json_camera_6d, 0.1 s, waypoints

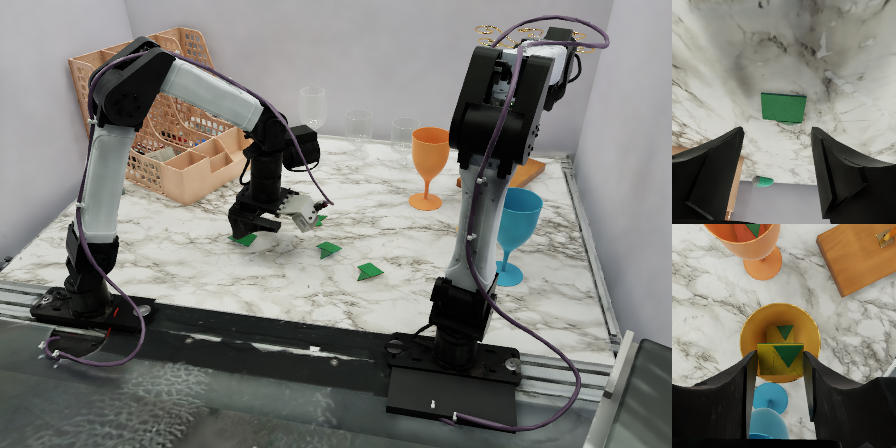R 297 -147 1079, -27 21 94, 93 -20 31, 39. L -178 2 1152, -11 76 64, -31 58 -75, 61. Camera 687, 0 -83 -56
{"right": {"position": [0.297, -0.147, 1.079], "rotation": [-0.252, -0.958, 0.140, 0.930, -0.200, 0.307], "gripper": 0.039}, "left": {"position": [-0.178, 0.002, 1.152], "rotation": [0.945, 0.277, -0.174, -0.309, 0.584, -0.750], "gripper": 0.061}}

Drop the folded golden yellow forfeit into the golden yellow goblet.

{"right": {"position": [0.291, -0.161, 1.078], "rotation": [-0.255, -0.965, 0.066, 0.919, -0.221, 0.328], "gripper": 0.034}, "left": {"position": [-0.183, -0.001, 1.148], "rotation": [0.933, 0.309, -0.182, -0.338, 0.584, -0.739], "gripper": 0.061}}
